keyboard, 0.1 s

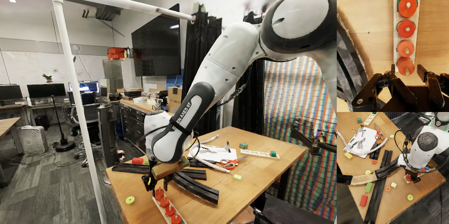R -50 472 517, 1 100 0, -85 0 -52, 49. Camera 518, -1 24 97, 100 3 0

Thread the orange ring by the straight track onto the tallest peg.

> a6 r12 w10 e2
